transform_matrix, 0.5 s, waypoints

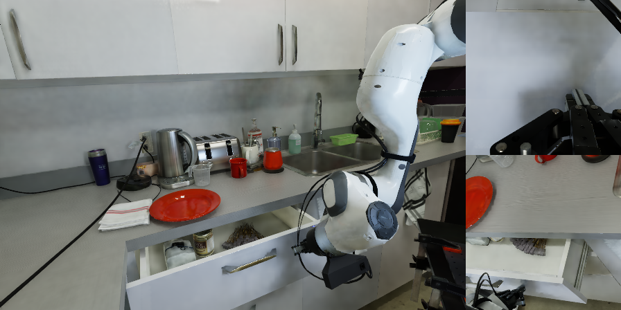R 533 86 -96, 59 -42 -69, 59 81 0, 0. Camera 368 707 383, 51 -83 -24, -86 -51 -7
matrix: -0.556 0.586 0.590 0.533 0.405 0.811 -0.423 0.086 -0.726 0.003 -0.688 -0.096; gripper: 0.000

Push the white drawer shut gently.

matrix: -0.438 0.598 0.671 0.642 0.321 0.802 -0.504 0.005 -0.840 -0.005 -0.543 -0.094; gripper: 0.001
